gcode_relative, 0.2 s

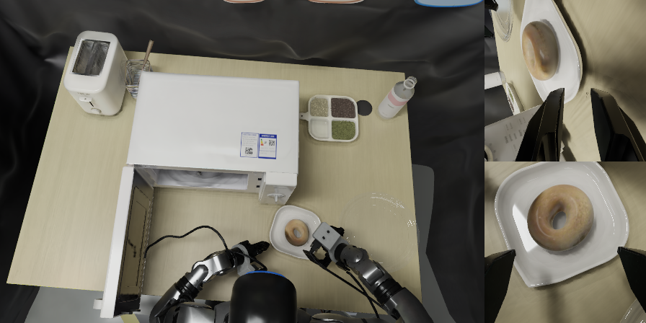R 223 -154 70, 35 52 -78, 82 -57 -1, 81. L 197 -13 39, 38 -70 -61, -30 53 -79, 20. Camera 76 56 1138, 32 1 -95, 8 -100 1

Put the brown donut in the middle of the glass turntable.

T1 G91 G1 X-0.7 Y0.4 Z0.0 A0.0 B0.0 C0.0 S81.8
T2 G91 G1 X2.1 Y-0.5 Z0.8 A0.2 B-0.4 C-0.2 S19.5
